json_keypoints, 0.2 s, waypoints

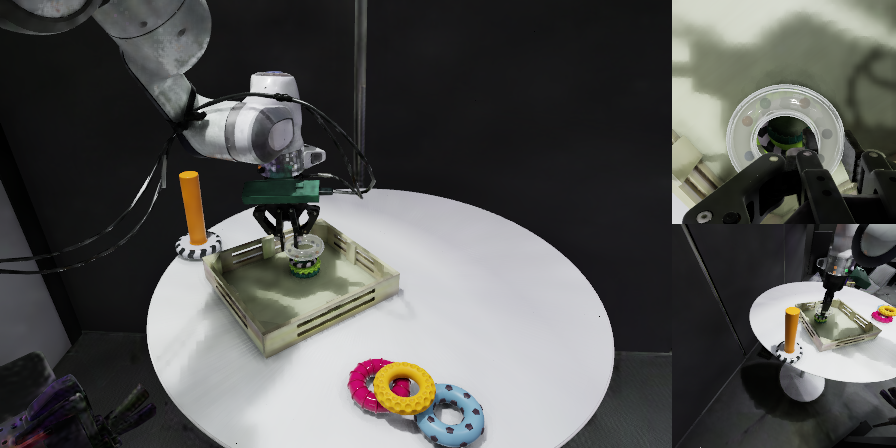R 646 145 72, 3 -1 -100, -70 72 -3, 23. Camera 183 -475 548, 61 63 -49, 72 -70 -1
{"arm": {"points": [642.8, 145.7, 191.5, 661.3, 129.2, 72.2, 631.1, 160.1, 71.0]}}

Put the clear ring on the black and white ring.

{"arm": {"points": [647.3, 146.9, 183.6, 654.8, 140.1, 63.6, 640.4, 154.4, 63.6]}}
